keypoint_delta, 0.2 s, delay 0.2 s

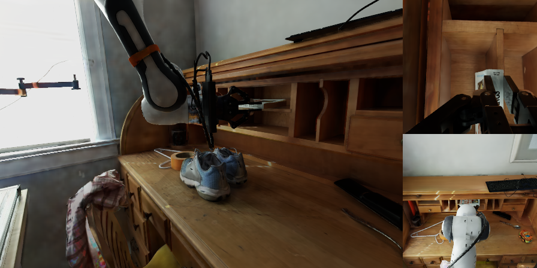R 172 46 619, 100 0 8, 0 100 0, 17. Camera 298, -1 20 98, 100 4 0

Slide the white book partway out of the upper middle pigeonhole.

R502500501499481500499519500
